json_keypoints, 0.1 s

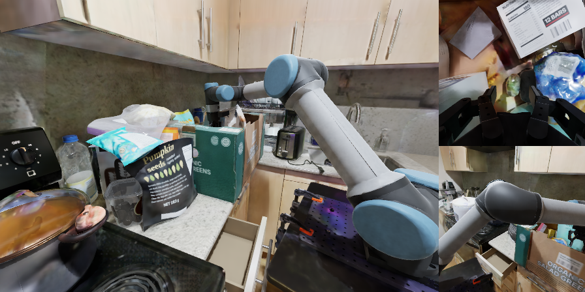R 757 -243 610, -7 -3 -100, -9 100 -2, 52. Camera 220 575 885, 50 -81 -31, -85 -53 1
{"arm": {"points": [766.3, -239.6, 730.0, 760.4, -278.7, 611.1, 754.3, -206.7, 609.7]}}

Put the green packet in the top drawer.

{"arm": {"points": [782.5, -246.8, 677.7, 772.6, -280.4, 557.4, 767.6, -208.1, 559.4]}}
